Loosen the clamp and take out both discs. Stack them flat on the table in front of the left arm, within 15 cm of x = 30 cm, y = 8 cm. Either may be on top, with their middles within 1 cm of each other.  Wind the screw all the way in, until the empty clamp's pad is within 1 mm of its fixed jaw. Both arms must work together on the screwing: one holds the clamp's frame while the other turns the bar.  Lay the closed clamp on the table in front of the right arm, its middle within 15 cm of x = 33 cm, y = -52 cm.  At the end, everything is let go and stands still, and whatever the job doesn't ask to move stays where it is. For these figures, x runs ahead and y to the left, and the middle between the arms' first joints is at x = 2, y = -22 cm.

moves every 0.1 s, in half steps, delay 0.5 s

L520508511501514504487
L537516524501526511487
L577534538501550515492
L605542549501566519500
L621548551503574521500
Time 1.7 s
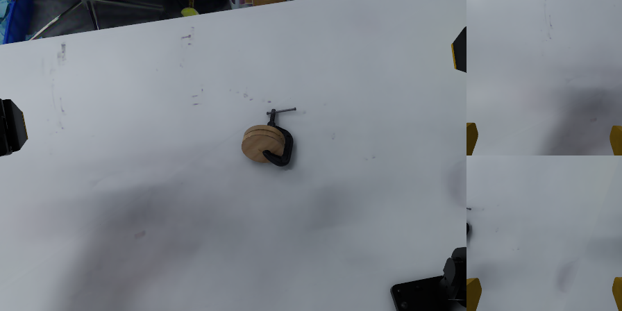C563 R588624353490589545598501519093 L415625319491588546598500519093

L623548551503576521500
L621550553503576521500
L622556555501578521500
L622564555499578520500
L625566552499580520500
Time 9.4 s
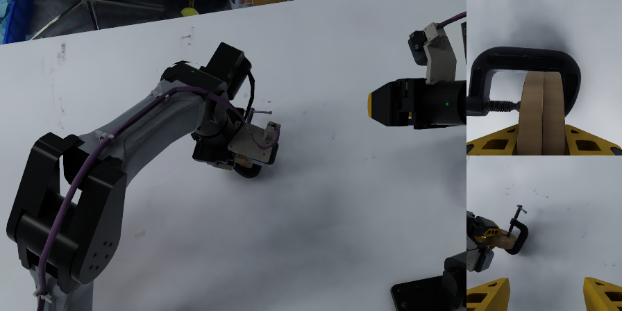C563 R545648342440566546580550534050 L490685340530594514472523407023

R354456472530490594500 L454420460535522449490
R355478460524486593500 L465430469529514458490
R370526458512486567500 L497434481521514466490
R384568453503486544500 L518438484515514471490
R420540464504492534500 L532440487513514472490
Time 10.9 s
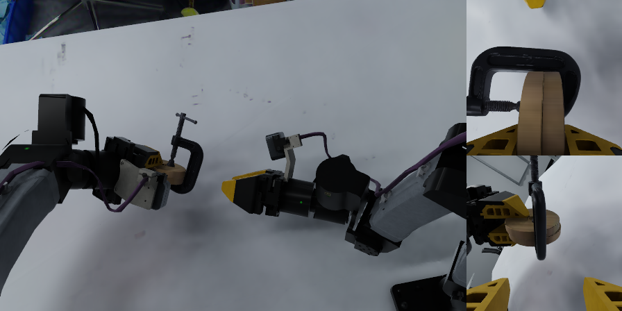C563 R495672325405513529527582551050 L467673329564570532476558422023

hold
hold
R498504500
R500504500
R500504500
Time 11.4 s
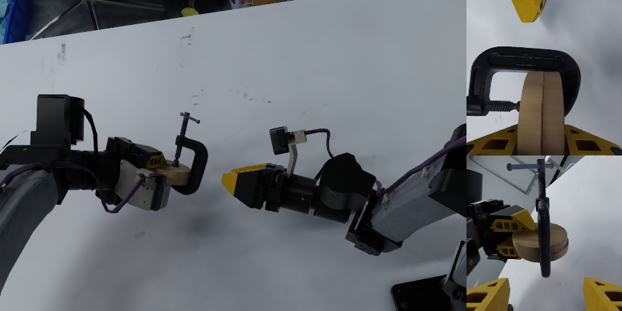C563 R495669326405508531524582552050 L468672327567568530477558421023

R500504500
R500504500
R500504500
R498504500
R489508503
R480510507499498496500
R460510513
R447516516
R440526516499496496500
R443534515499496496500
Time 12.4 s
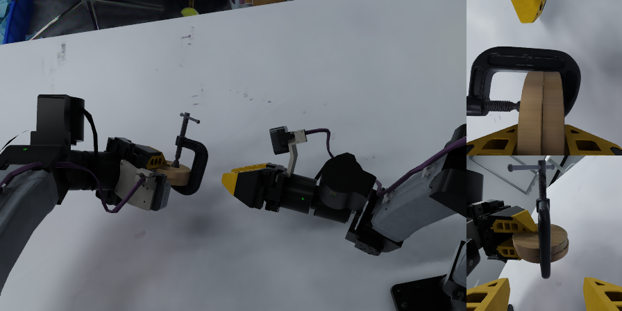C563 R495669326405508531524582552050 L468672327567568530478557421023

R451536508499496496500
R458528504
R472522495
R482524491499496496500
R490530489498496493500
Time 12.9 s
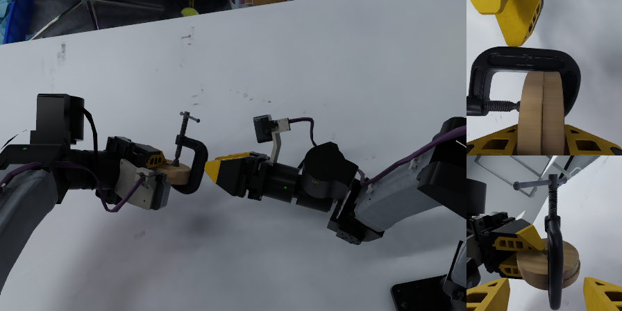C563 R485667331405506531522582553050 L468672328567568530478557421023

R490530489498496493500
R490528489498498493500
R490528489498496493500
R492524492498498493460
R497514497499500496460
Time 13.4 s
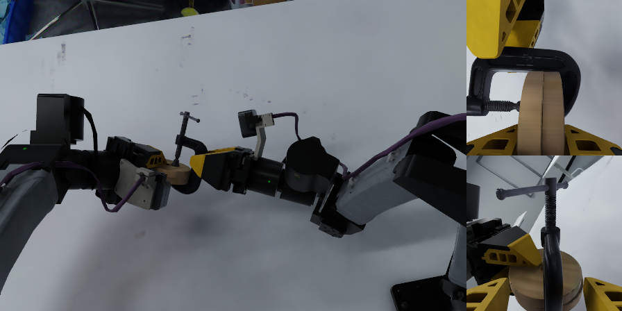C563 R482667332405505531521582554050 L468672328567568530478557421023

R499506498500500498468
R502506500500500498488
R502506500500500498488
R502504500500500498488
R500504500
R502504500
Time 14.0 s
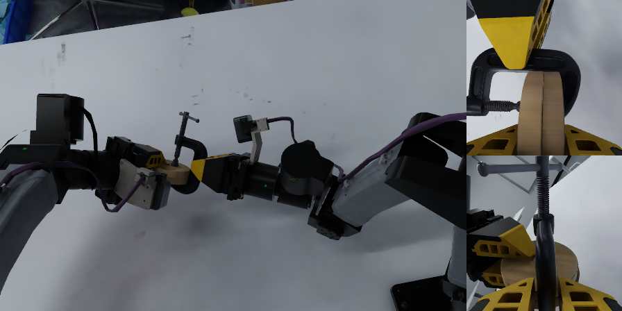C563 R481669331405507529522582553013 L468672328566568531478557421023

R502504500
R500504500
R500504500
R500504500
R500504500
R500504500
R500504500
R502504500
R500504500
R500504500
R500504500
R500504500 L500500498500500500522
R500504500 L500500498500500500522
L500500498500500500519
R500480500502500509490 L498508500
R499474498501498511490 L498508500
R499474498501498511490 L498508500
R499476498501498511490 L490504491496502501500
R499476498501498511490 L484500482494504500500
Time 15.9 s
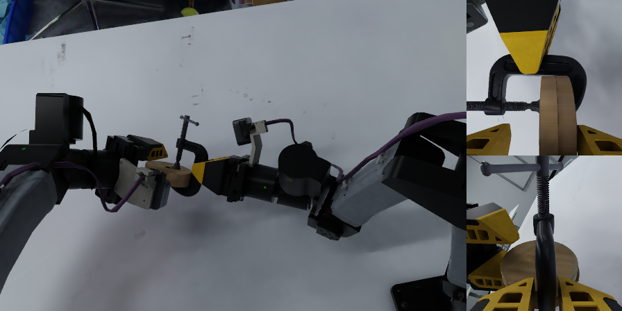C563 R481673331406512531527581552013 L468671328567567531478558422044

R499476498502498509490 L471486476492504500500
R499476498502498509490 L460478471491502502500
R499490506517508496490 L452476470484496504500
R499502514535518484490 L449482467478492505500
R494512515555528470490 L455494464469496527500
R492520517568536459490 L462504464461502550500
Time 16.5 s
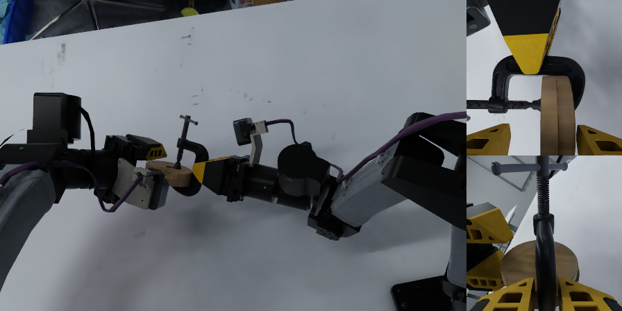C563 R481673332405511531527581552013 L467670328568567531478559422044

R488526516573542454490 L474506471460512568500
R485526521576544451490 L480518474457516580500
R486526523576546451490 L480530474457520584500
R488524524576546451490 L475530477460522587500
R489524520571544454490 L480532483467520576500
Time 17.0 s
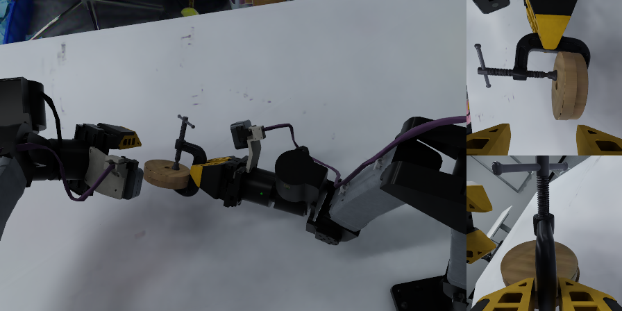C563 R480673330408512537535567565013 L458659329561572534477557421044

R486522515568542457490 L485534486471518567500
R487516511550532473490 L487544485475514551500
R489510510534522488490 L489550487477512542500
R497510514517516498490 L490558483479512536500
R501512515510514502490 L492558484479512534500
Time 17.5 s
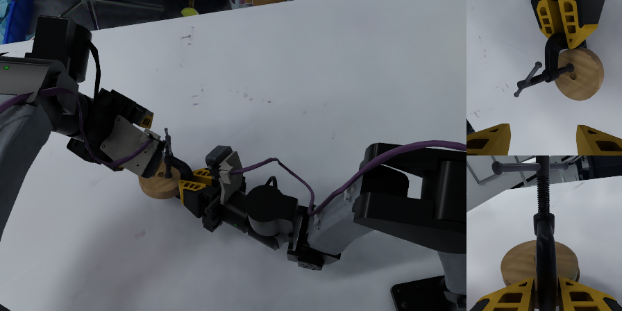C563 R475680327419515557559521578013 L461654333532593521447536423044

R503520513504512501490 L492554484480510530500
R503528511503510497490 L492550484481508526500
R504528509502508492490 L483542484482504522500
R506528508502508490490 L479534485485502521500
R506528508500508490490 L477532486485502519500
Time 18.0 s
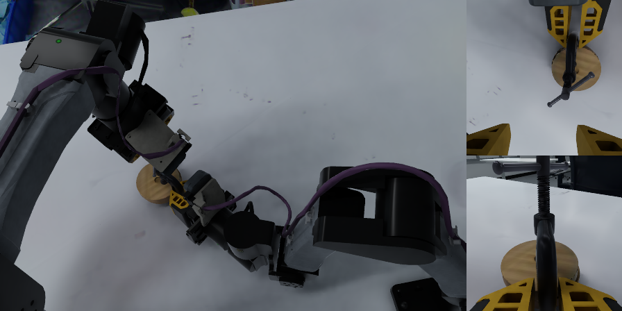C563 R471684327425510566566500575013 L466658334517597515434522428044

R506528508500508490490 L477530486485502519500
R506528508501508488490 L477532484485502519500
R506528508501508488490 L477532484485502519500
R507528506501508488490 L480528483485502517500
R507528506499506487490 L483518484489502512500
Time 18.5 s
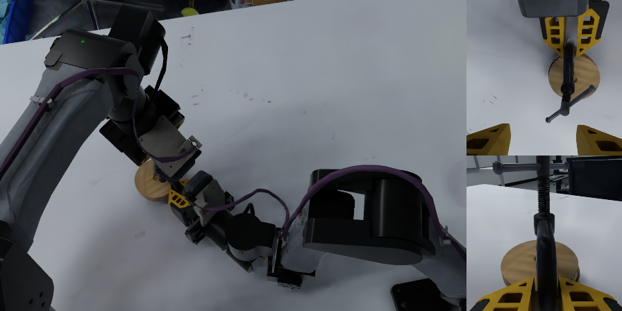C563 R471684327426508566567501575013 L467659334514598513432519429044

R507526504499504487490 L489510485492502508500
R507526504499502489490 L494504490495502503500
R507526504499502489490 L498504493
R507526504499502489490 L501504496
R508526502499502489490
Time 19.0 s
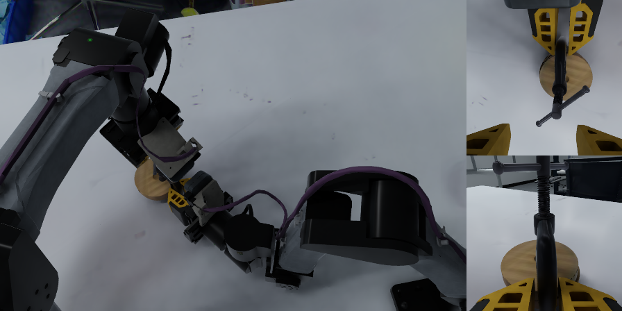C563 R471684327427507568568501573013 L465663333508599508431511428044

R508524502499502489490
R508524502499502489490
R508522502498502491490
R506522501498500491490
R506520500498500491490
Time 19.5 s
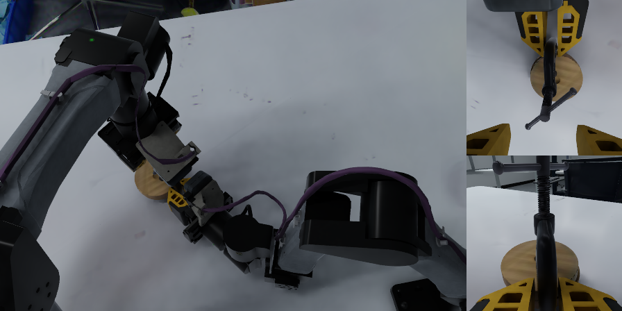C563 R471684327427507569569501573013 L464663332507600507431509429044

R506520500498500491490
R504520499498500491490
R506520500498500491490
R506520500498500491490
R504520499498500491490
R504518499498500491490
R504520499498500491490
R504520499498500491490
R504520499498500491490
R504520499498500491490
R506520500498500491490 L499504506501500502500
R504518499498500491490 L498510508500500506500
R504520499498500491490 L500522508498500508500
R504520499498500491490 L500532508496502509500
R506520500498500491490 L502536509494500509500
R506518500498500491490 L500536508492500508500
R506518500498500491490 L500528508494500507500
R504520499498500491490 L500522506495500505500
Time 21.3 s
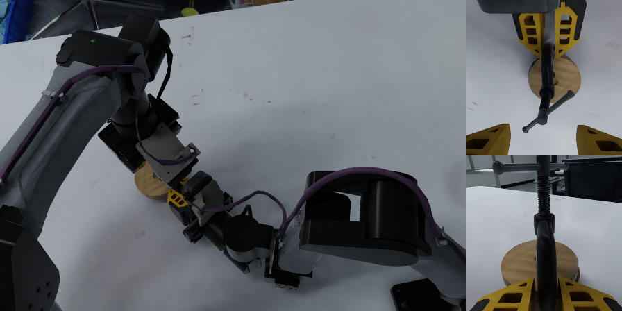C563 R471684327427507569569501573013 L464664332506600505430508429044

R504520499498500491490 L500512506
R504518499498500491490 L500506506
R504518499498500491490 L500502506502498500474
R504520499498500491490 L500500506502498500474
R506520500498500491490 L500500506502500500486
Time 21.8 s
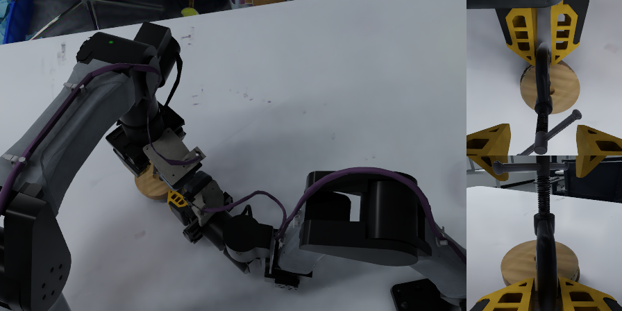C563 R471684327427507569569501573013 L464671332502600498430500429044

R504520499498500491490 L503500505
R504518499498500491490 L503500503
R504520499498500491490 L503500503
R504520499498500491490 L503500503
R504520499498500491490 L503500503500472500500
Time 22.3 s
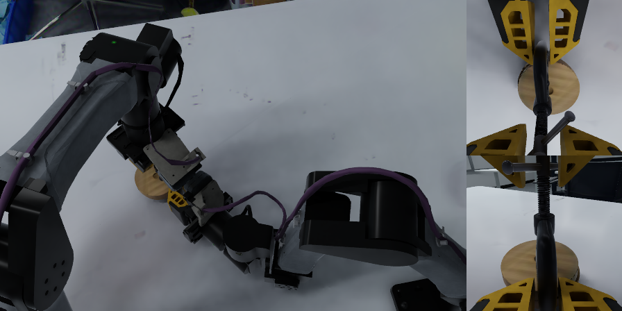C563 R471684327428507569569501573013 L464671333501600498429499429019

R504518499498500491490 L503500503500446502500
R504520499498500491490 L501500502500416502500
R506518500498500491490 L501500502500396502500
R506520500498500491490 L501500502500376502489
R506520500498500491490 L501500502499362504489
R504518499498500491490 L500500502497354503492
R504520499498500491490 L498500500497350503500
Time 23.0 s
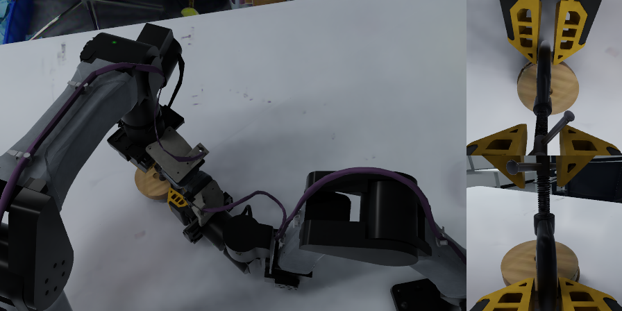C563 R471684327428507569569501573013 L464671332500600498443499418019

R504520499498500491490 L498500500495350503500
R504520499498500491490 L499500498495350503500
R504520499498500491490 L499500498495350503500
R506520500498500491490 L499500496496350501500
R506520500498500491490 L499500496496350501500
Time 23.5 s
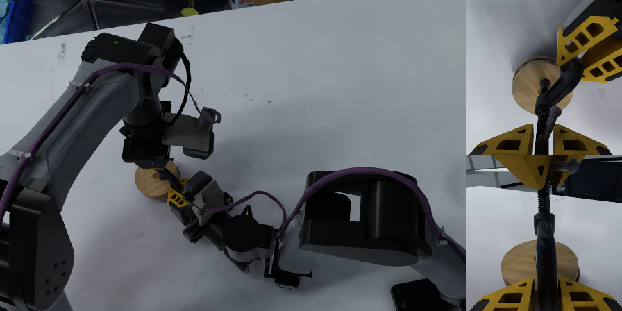C563 R471684327428507569569501573013 L464671332499600498516498401010

R504518499498500491490 L499500496496350501500
R504518499498500491490 L501500494494350500500
R504520499498500491490 L501500494494350499500
R504520499498500491490 L501500494494350499500
R504520499498500491490 L504500493495350497500
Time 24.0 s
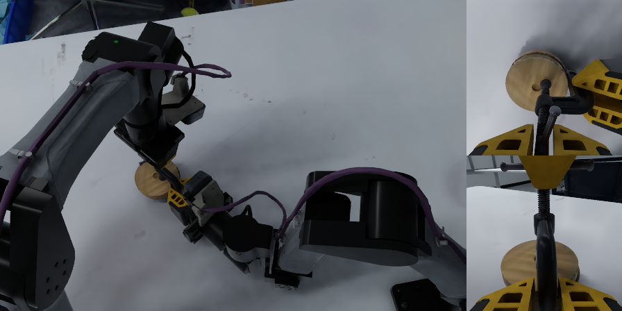C563 R471684327428507569569501573013 L465671332498600497590500457010

R504520499498500491490 L504500493495350497500
R504520499498500491490 L506500493495350497500
R504520499498500491490 L506500493495350497500
R504520499498498491490 L506500493497350497500
R504520499500498492490 L506500493497356497500
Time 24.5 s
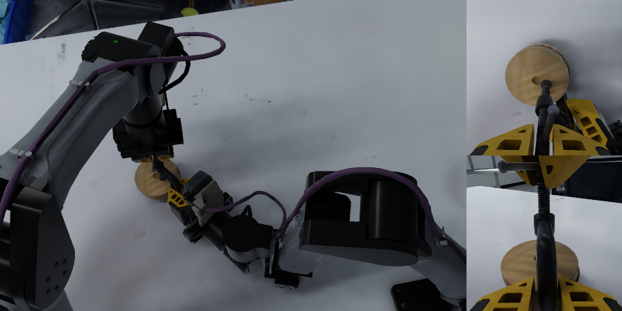C563 R471684327428507569569501572013 L465671333499600496594502534009

R503518497500498492490 L505500495497360497500
R503520495498498491490 L505500495497392497500
R503518497500498492490 L507500496497424495500
R502518499500498492490 L507500498499454496500
R504518499500498492490 L507500498499474496500
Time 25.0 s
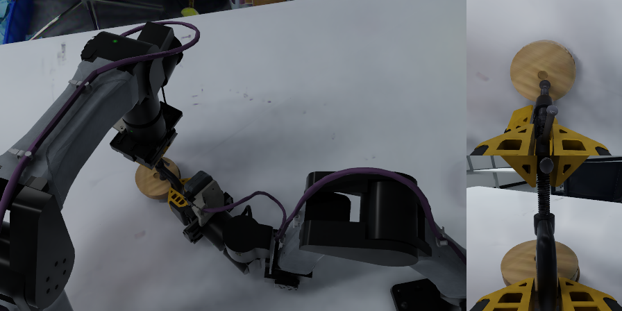C563 R471684328428507569569501572013 L465671333500600496534503594009

R502518499500498492490 L507500498499486496511
R503518497500498492490 L507500498499494496511
R503518497500498492490 L505500497499496496508
R503518497500498492490
R502520499500498492490
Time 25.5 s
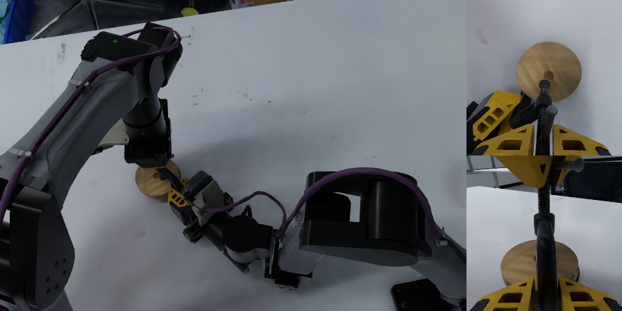C563 R471684328428507569569501572013 L465671333501600496487504599009

R502518499500498492490
R502518499500498492490 L499484498504502499500
R503518497498498491490 L498468500511502497500
R503518497498498491490 L500458502514514495500
R503518497500498492490 L501446504518524492500
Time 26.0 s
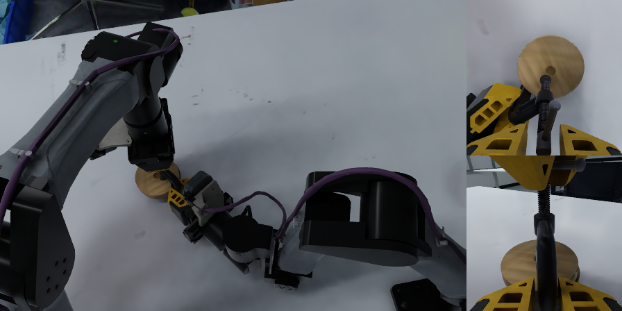C563 R471684328428507569569501572013 L466671333504600496484504599019

R502518499500498492490 L505446520521560491500
R502518499500498492490 L509448537523592489500
R502518499498498491490 L513458557523612491481
R503518497498498491490 L512472569520620493481
R503518497500498492490 L505492565513590497493
R503518497500498492490 L499504547506560500500
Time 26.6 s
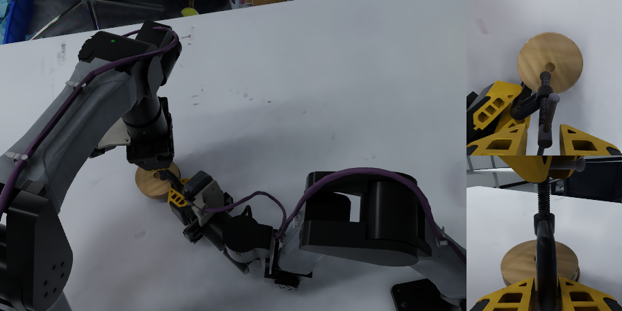C563 R471684328428507569569501572013 L468668334506600499498501600019

R503518497500498492490 L496500524502534500500
R503518497500498492490 L495490511504518499500
R503518497498498491490 L492486506504510499500
R502518499500498492490 L491486504502506500500
R502518499500498492490 L491486504
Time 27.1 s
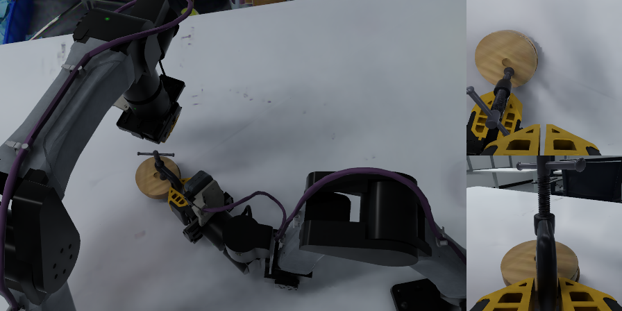C563 R471684328428507569570501572013 L470667344511599503548492587000

R502518499500498492490 L491488504
R503520497498498491490 L493490504
R503518497500498492490 L496494501
R503520497500498492490 L498496500
R502518499500498492490
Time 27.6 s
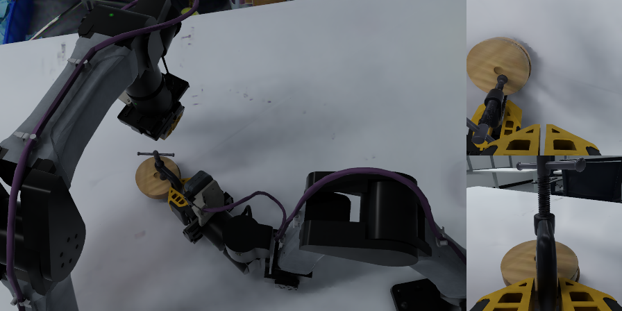C563 R471684328428507569570501572013 L471666344512599503553492585000

R504518499500498492490
R502518499500498492490
R503518497500498492490
R503518497498498491490
R503518497500498492490 L497514503497504503500
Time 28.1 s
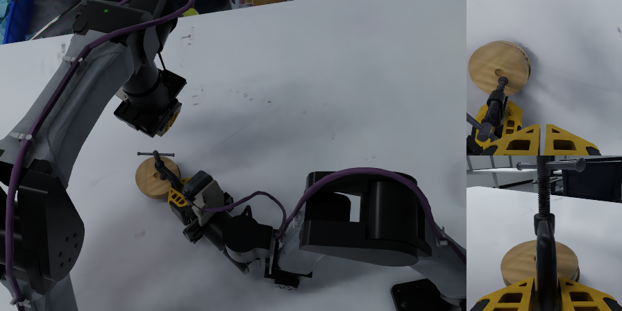C563 R471684328428507569570501572013 L470665345512599503554491584000

R502518499500498492490 L492528508492508506500
R502518499500498492490 L488540507488506505500
R502518499500498492490 L483546504486500505500
R503518497498498491490 L474534498488496505500
R503518497498498491490 L470522495493494504500
R503518497500498492490 L462514478493492504500
R502518499500498492490 L455512464491490504500
R502518499500498492490 L452508443489490503500
